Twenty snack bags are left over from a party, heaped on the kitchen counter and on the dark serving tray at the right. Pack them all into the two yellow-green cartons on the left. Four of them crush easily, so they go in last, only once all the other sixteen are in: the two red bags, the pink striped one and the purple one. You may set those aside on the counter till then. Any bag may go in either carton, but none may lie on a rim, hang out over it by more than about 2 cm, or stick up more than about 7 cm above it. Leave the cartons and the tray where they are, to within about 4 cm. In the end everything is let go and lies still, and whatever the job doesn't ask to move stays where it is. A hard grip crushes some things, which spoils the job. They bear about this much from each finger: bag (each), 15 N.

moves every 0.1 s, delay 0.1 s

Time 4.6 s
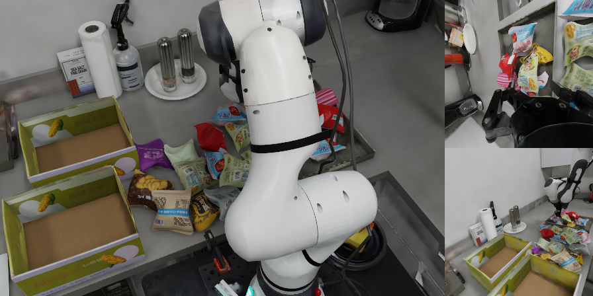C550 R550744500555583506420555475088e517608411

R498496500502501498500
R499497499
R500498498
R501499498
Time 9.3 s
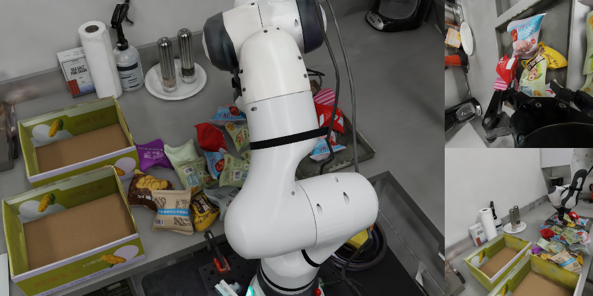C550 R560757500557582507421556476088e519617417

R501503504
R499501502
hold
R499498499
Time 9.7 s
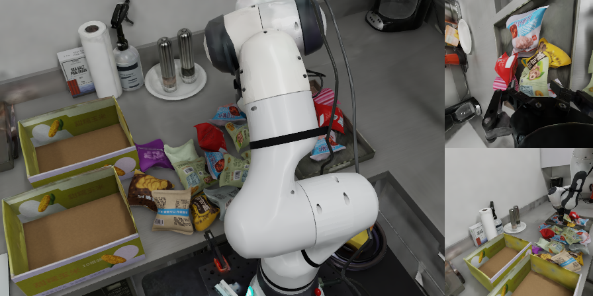C550 R560758502556582508421556476088e520619418

R499498499
R499498498
R499498498
R499498498
R499498498
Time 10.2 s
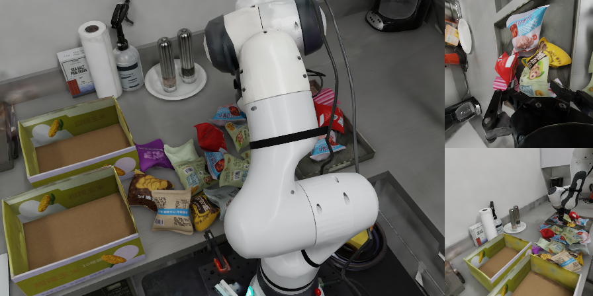C550 R560758502556582508421556475088e520619418

R499498498
R499498498
R499498498
R499498498
R499498498
R499498498
R500498498
R500499498
R500499498
R500499498
R500500498
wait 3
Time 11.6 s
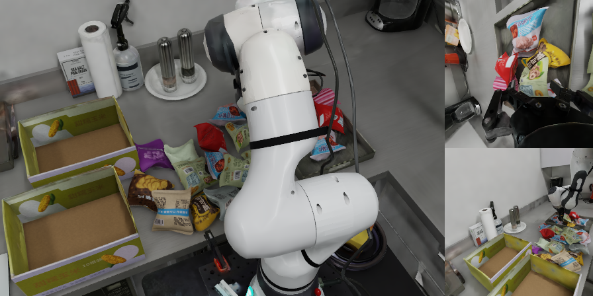C550 R560758501556582508421556475088e520619418

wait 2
R500500500500501499478
R500499500500501499478
R501499500500501499481
R501500500500501500491
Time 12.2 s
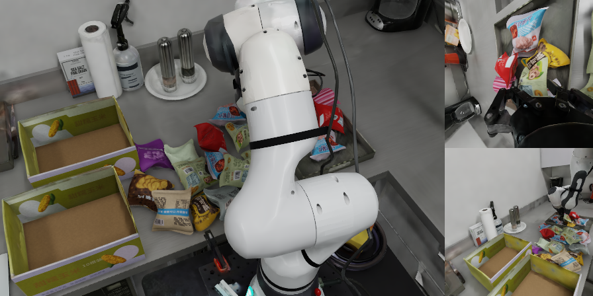C550 R560758501556582508421556475070e520618418

R501500501500501500494
R501500501501501500494
R501500501501501500494
hold
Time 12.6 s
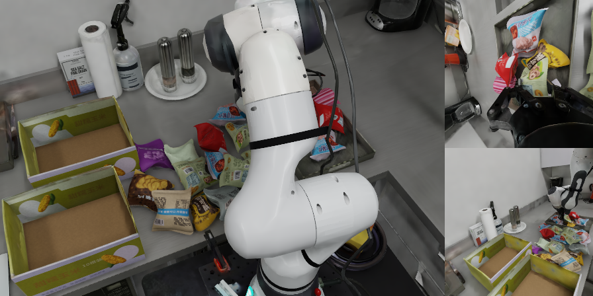C550 R560758501556582507421556475060e520618418

hold
hold
R500501501500500500506
R500500501500500500506
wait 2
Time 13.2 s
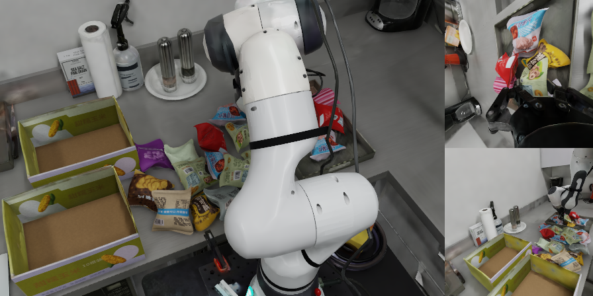C550 R560758501556582507421556475066e520618418

R500501501500500500493
R500501501500500500493
R500501501500500500495
hold
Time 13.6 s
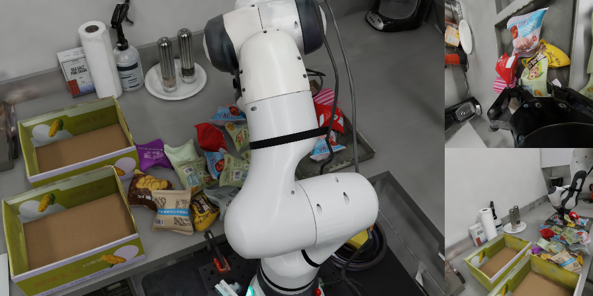C550 R560758501556582507421556476059e520618418

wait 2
R500501500500500500506
R500501500500500500506
R500501500500500500506
hold
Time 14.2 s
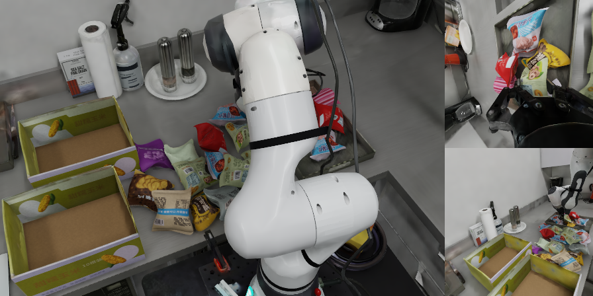C550 R560758501556582507421556476064e520618418

R500501500500500500493
R500501500500500500493
R500501500500500500495
hold
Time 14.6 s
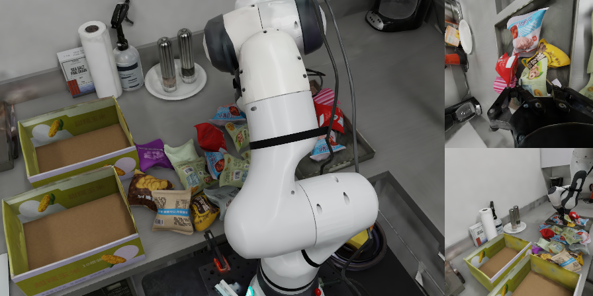C550 R560758501556582507421556476058e520618418

hold
hold
R500501500500500500505
R500501500500500500505
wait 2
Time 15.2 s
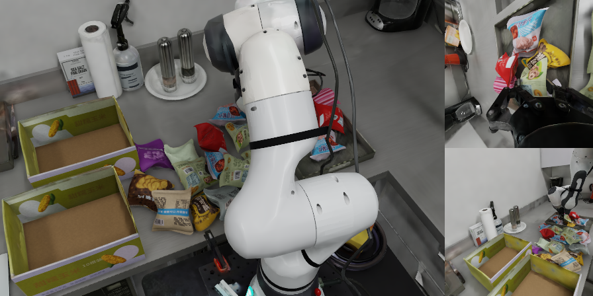C550 R560758501556582507421556476063e520618418

R500501500500500500494
R500501501500500500494
hold
hold
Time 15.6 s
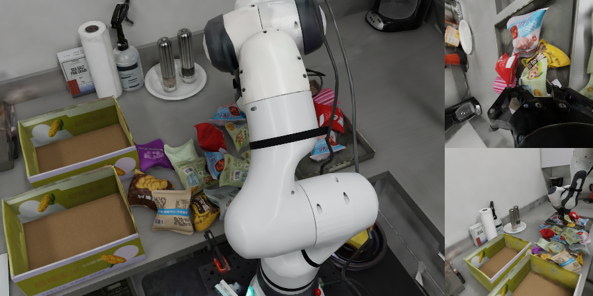C550 R560758501556582507421556476057e520618418

hold
hold
R500500500500500500506
R500500500500500500506
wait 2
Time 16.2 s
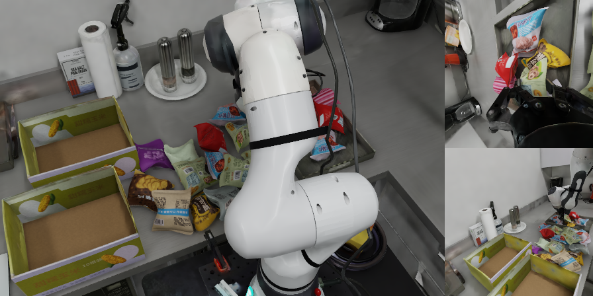C550 R560758501557582507421556476063e519619418

R500499500500500500494
R500500500500500500494
R500500500500500500495
hold
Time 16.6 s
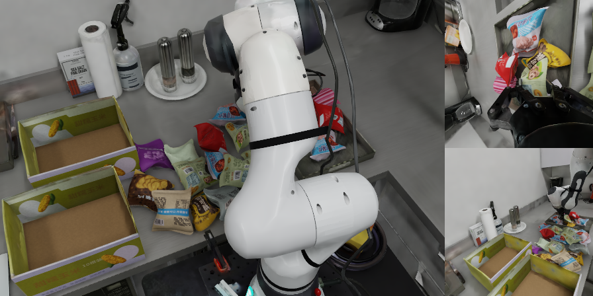C550 R560758501557582507421556476057e519619418

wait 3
R500500499500500500506
R500499500500500500506
R500500500
hold
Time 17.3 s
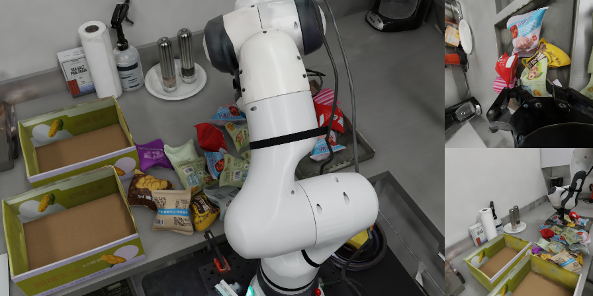C550 R560758501557582507421556476063e519619418

R500500500500500500494
R500500500500500500494
R500500500500500500495
hold
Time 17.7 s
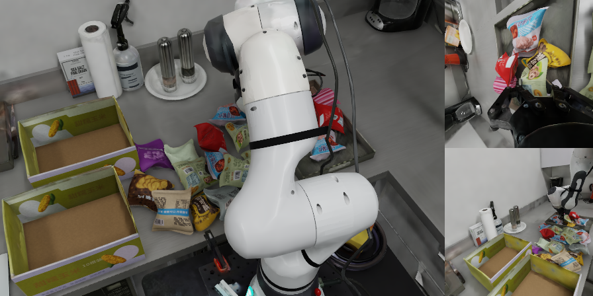C550 R560758501557582507421557476057e519619418

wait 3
R500500500500500500506
R500499500500500500506
R500499500500500500505
hold
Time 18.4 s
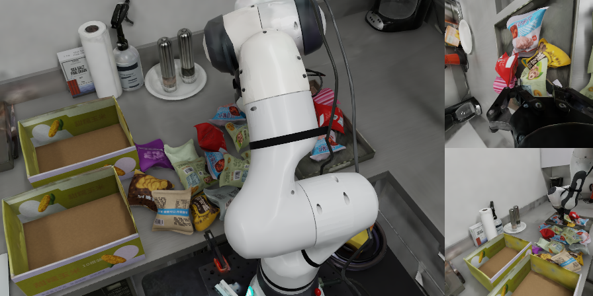C550 R560758501557582507421557476062e519619418

R500500500500500500494
R500500500500500500493
R500500500500500500495
hold
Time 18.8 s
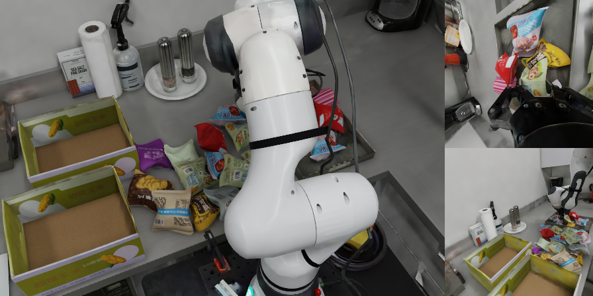C550 R560758501557582507421557476056e519619418

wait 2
R500500500500500500506
R500499500500500500506
hold
R500500500
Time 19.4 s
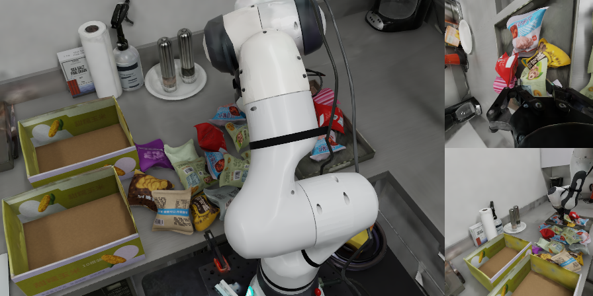C550 R560758501557582507421557476062e519619418

R500500500500500500493
R500500500500500500493
hold
hold
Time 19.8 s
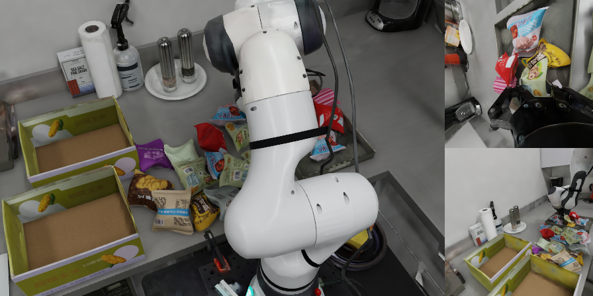C550 R560758501557582507421557476056e519619418

hold
hold
R500500499500500500506
R500500499500500500506
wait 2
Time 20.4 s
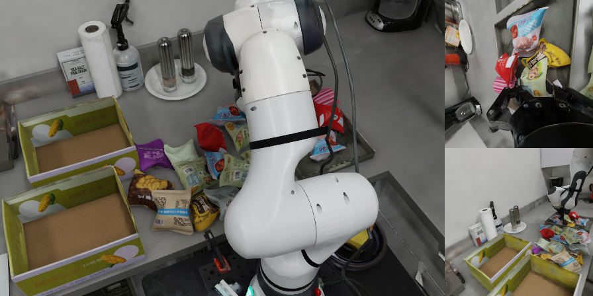C550 R560758501557582507421557476062e520619418

R500500499500500500494
R500500499500500500494
hold
hold
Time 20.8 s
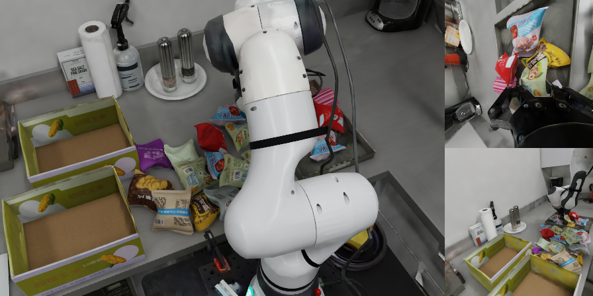C550 R560758501557582507421557476056e520619418

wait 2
R500500499500500500505
R500499499500500500505
hold
R500499500
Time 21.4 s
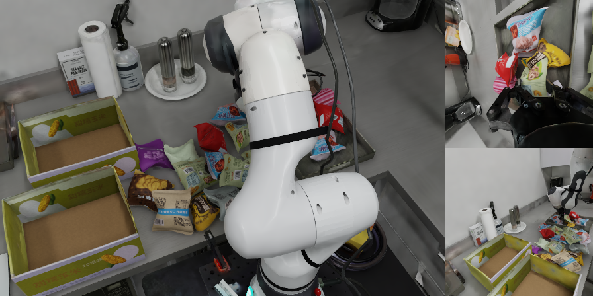C550 R560758501557582507421557476061e520619418

R500500500500500500494
R500500500500500500494
hold
hold
